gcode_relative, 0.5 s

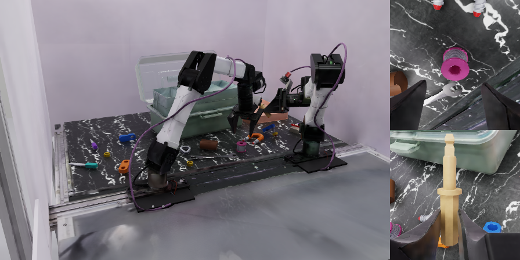R 263 -274 122, 74 66 -16, 56 -73 -40, 20. L 168 -101 80, 15 -17 -97, -77 -64 0, 66. Camera -919 553 583, 86 -35 -37, -38 -93 0

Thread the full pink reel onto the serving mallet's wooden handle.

T1 G91 G1 X-0.1 Y0.1 Z0.5 A0.0 B0.2 C0.0 S0.0
T2 G91 G1 X-0.8 Y-1.8 Z0.6 A-0.3 B-0.7 C-0.3 S65.1
